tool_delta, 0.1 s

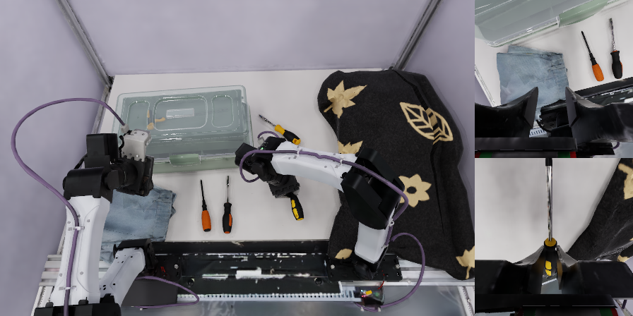R 128 860 380, 37 89 28, 90 -42 15, 21. L -286 754 366, 14 83 54, 97 0 -26, 45. Camera 948, -3 86 50, 100 4 0

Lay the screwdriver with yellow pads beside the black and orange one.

R466467466489495525479 L500500500500500500501
